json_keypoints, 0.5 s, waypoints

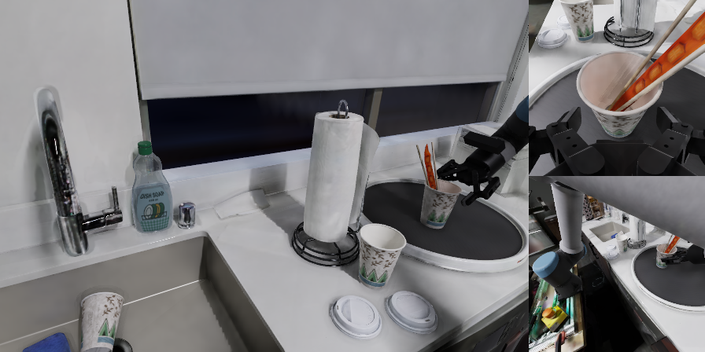R 551 -203 102, -1 78 -62, 100 1 -1, 85. Camera 52 552 472, 84 -36 -41, -38 -92 5
{"arm": {"points": [552.0, -296.5, 177.2, 498.5, -203.1, 102.7, 603.4, -202.5, 102.0]}}

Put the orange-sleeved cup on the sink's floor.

{"arm": {"points": [551.0, -271.9, 171.0, 501.4, -178.6, 96.1, 599.4, -178.2, 95.8]}}
